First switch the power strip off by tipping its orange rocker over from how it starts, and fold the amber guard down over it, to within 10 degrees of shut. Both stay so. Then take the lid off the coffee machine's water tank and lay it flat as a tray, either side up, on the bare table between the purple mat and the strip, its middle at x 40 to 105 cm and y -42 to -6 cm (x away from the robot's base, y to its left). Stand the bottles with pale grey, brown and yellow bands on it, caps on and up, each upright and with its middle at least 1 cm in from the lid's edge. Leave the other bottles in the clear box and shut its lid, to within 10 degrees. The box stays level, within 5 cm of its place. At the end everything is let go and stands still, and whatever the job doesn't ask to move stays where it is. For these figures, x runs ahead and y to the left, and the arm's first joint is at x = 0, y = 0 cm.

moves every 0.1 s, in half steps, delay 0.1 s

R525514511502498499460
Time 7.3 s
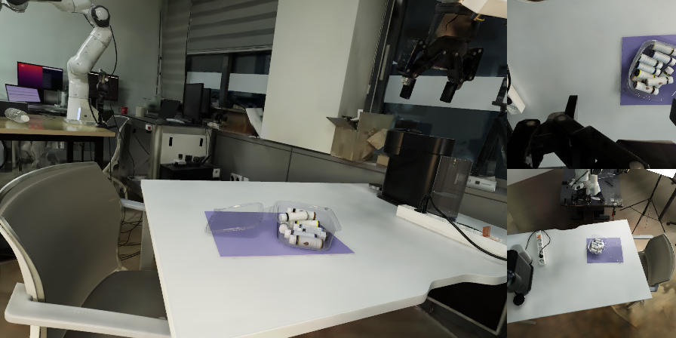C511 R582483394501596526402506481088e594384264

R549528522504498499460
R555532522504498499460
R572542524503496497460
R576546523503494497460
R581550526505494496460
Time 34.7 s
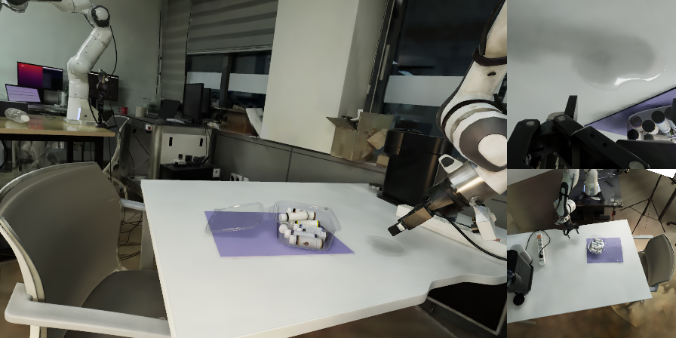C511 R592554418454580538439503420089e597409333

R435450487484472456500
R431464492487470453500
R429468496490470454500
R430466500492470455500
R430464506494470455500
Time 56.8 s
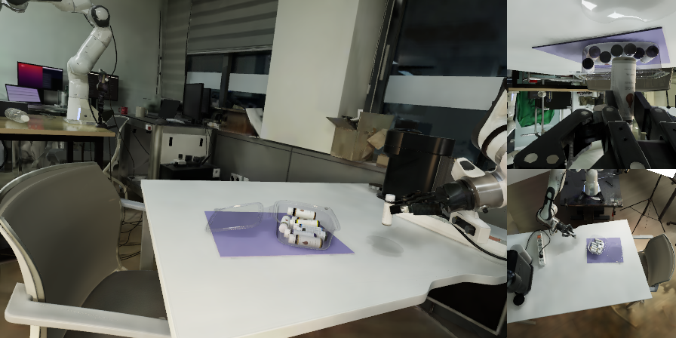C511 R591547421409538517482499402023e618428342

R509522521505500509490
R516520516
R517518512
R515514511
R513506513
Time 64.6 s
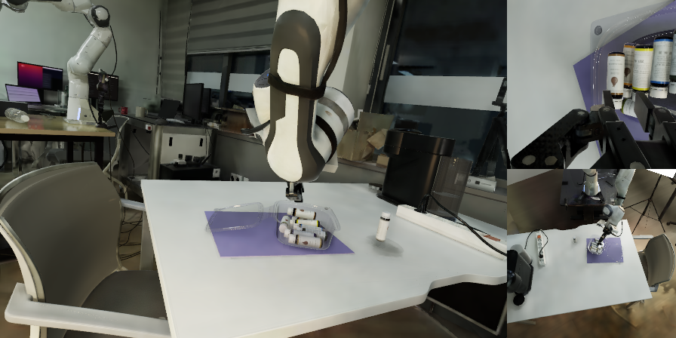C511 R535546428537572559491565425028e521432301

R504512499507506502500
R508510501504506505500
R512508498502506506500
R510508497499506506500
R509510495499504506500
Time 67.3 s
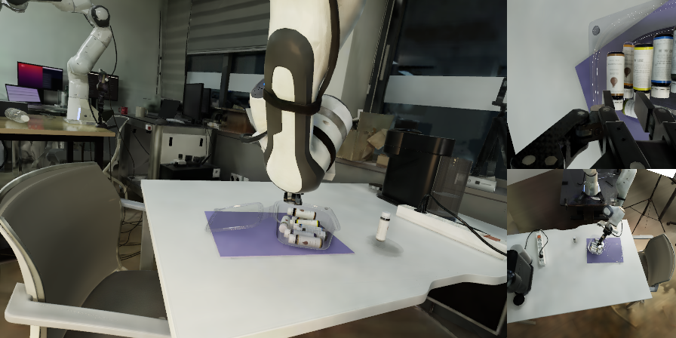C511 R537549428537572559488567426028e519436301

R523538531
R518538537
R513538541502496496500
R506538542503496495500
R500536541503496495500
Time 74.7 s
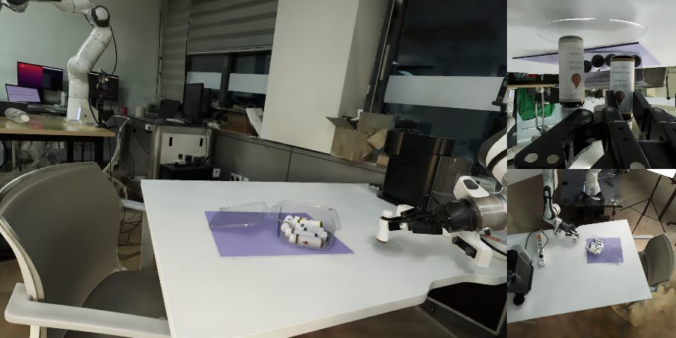C511 R588553412407534517481496402022e642434330

R520512509507496496490
R520514509506496495490
R520512509506496495490
R519508508506496495490e515514493
R519504508506496495490e514510491
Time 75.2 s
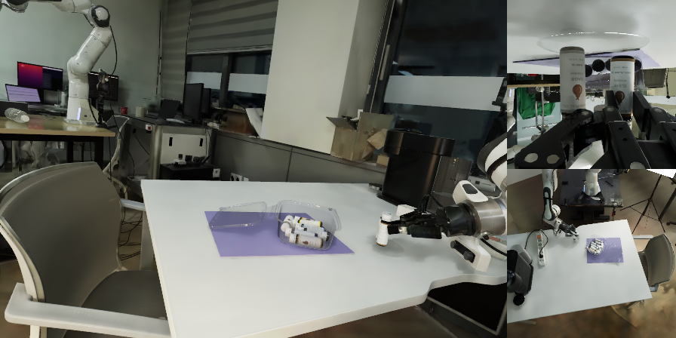C511 R588555412407533517481497402022e644437330

R519500508506498495490
R522496508506498495490
R522496508506498495490
R518496506505498496490
R511496504
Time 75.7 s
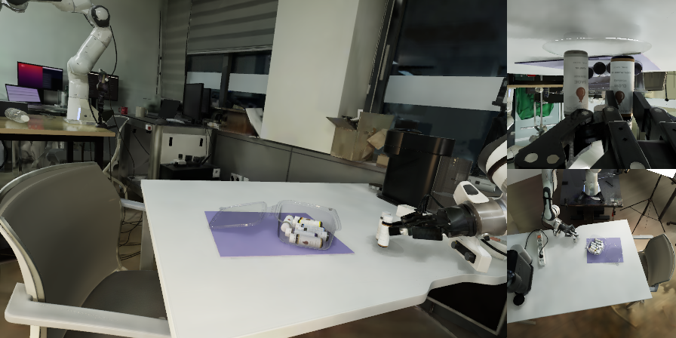C511 R591555413408534517481499402022e645438329

R504498502
hold
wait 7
R499510498
R499518498
R499516498
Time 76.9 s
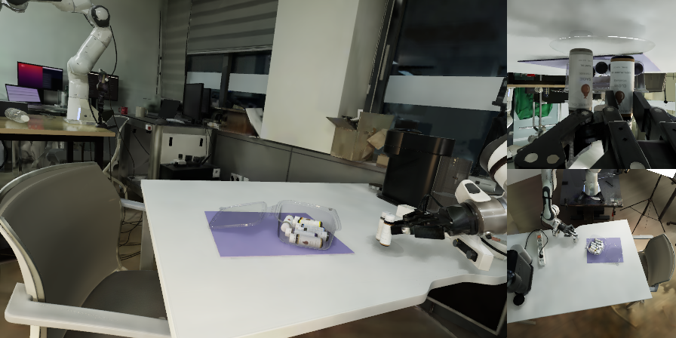C511 R591555413408534517482499402022e645438329

R500514500
R504510502502498499514
R505506503502498499512
R505506503502498499512
R503504503502500499505
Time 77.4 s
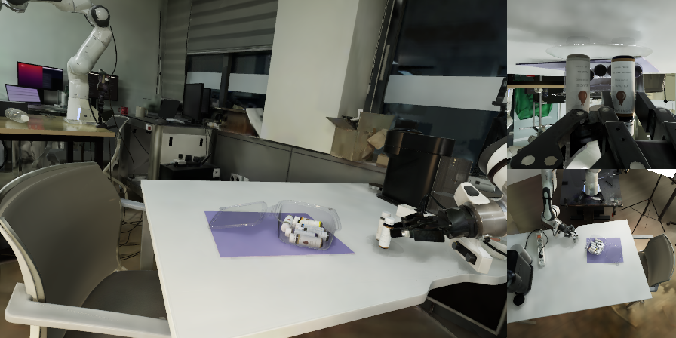C511 R591556413408534517482499402034e645439329

R500504500
hold
hold
hold
hold
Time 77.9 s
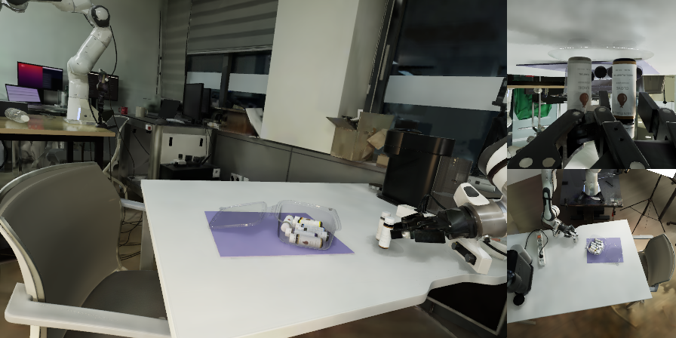C511 R591557413408534517482500402034e645439329

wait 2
R517494499
R532490495
R545474492499500496500
R549456488498500491500
R540420485495498478500e481406461
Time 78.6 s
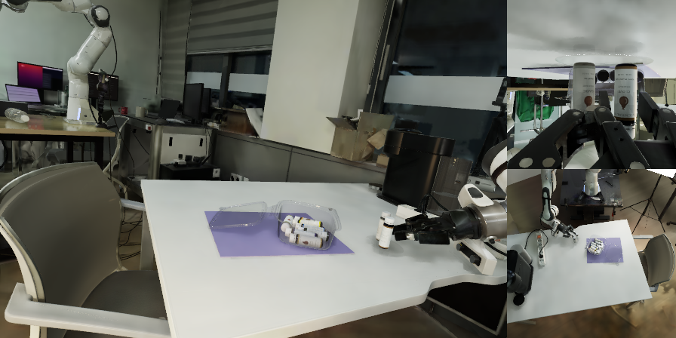C511 R597556414409537519480501402034e644434328

R527392483490498466500e453364453
R502388480486498455500
R479398478482500447500
R454428479480502441500
R439458480479502440500
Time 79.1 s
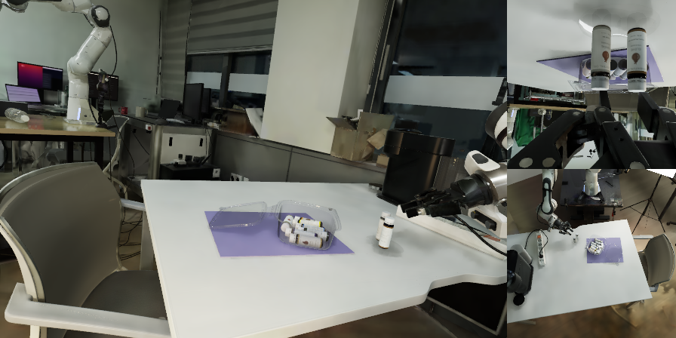C511 R598541417419556517481502402034e636420325

R429482483479504440500
R426494489479506443500
R431498492479508443500
R437500495480508444500
R442498499481510443500
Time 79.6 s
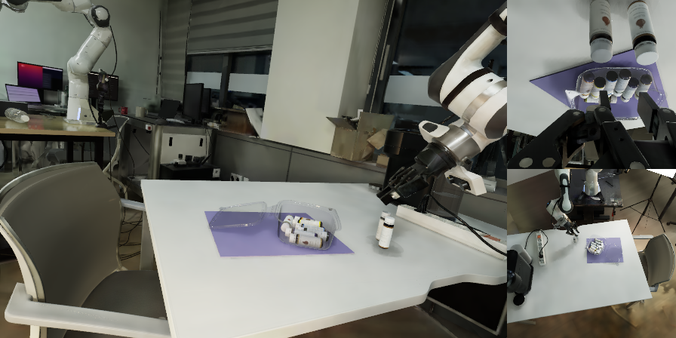C511 R581540420446583509480498402034e613407326

R443496503483510444500
R443498506484512443500
R444498510485512445500
R443500516487512446500
R443502521488512448500
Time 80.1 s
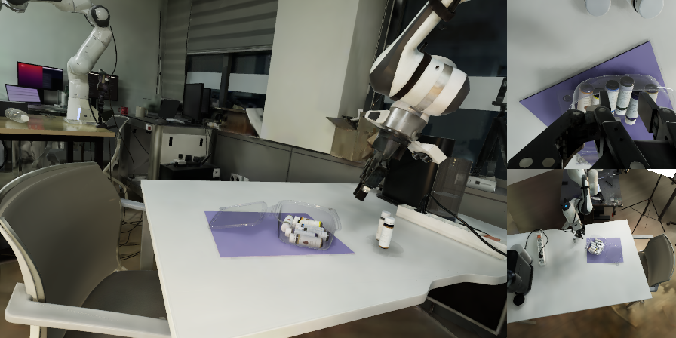C511 R567540423478597502477497403034e594405329

R445508522485512447500
R445516522485512447500
R446528526484512446500
R447538530484512446500
R447548533484512446500
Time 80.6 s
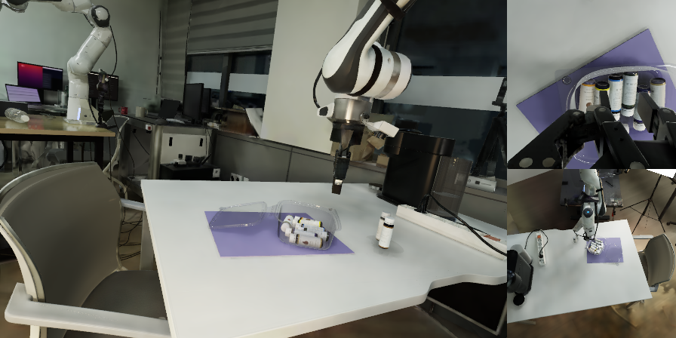C511 R554540426510599494473497404034e577411333

R451550535486512449500
R467546532490510459500
R476544530492510465500
R485538528492510468500
R489534525494510471500
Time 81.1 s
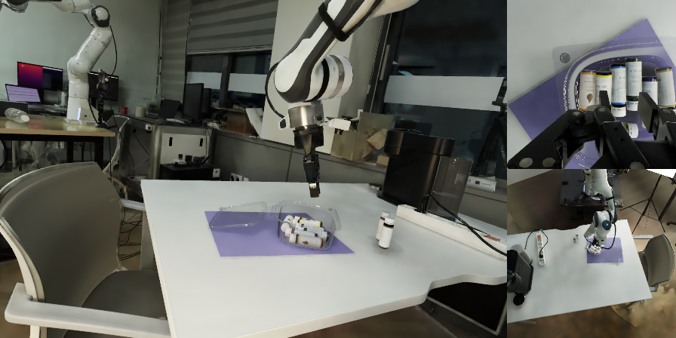C511 R546545429530595488470498405034e565423339

R488532523494508474500
R491530518495508478500
R493528514496508480500
R497526513498508481500
R498524510498506481500
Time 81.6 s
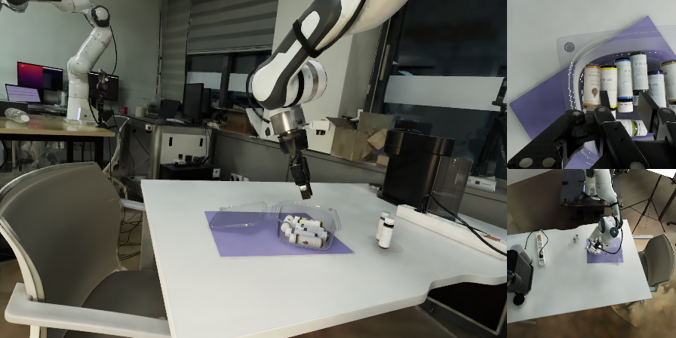C511 R542547432540590485469498405034e558433342

R498524510498506481500
R498524507497506484500
R502524506498506488500
R508522504500506490500
R514520501499506493500
